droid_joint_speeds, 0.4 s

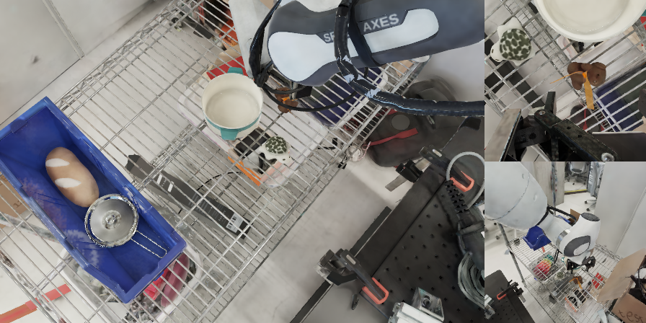R joints 1 38 -4 -104 4 142 116, 650 -29 96, 0 0 -100, 85 -52 0, 84. Camera 417 325 748, 25 -24 -94, -70 -71 0

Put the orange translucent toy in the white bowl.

[-0.01, 0.21, 0.01, 0.05, 0.02, 0.17, 0.01, 0.13]
